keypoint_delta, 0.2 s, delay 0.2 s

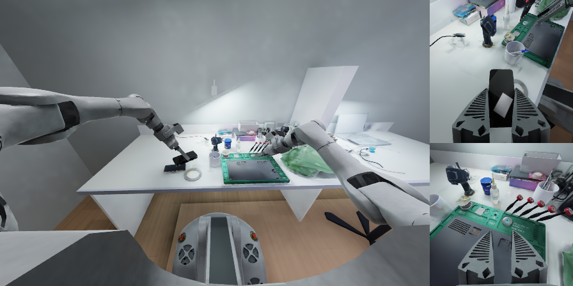R 309 500 684, -27 78 57, 91 1 42, 54. L -192 456 630, 39 89 23, 58 -5 -82, 71. Base. Camera 578, 0 50 87, 100 0 0

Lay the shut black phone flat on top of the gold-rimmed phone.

R499500521498504492506504497 L462524506494501510505499491 B500500500
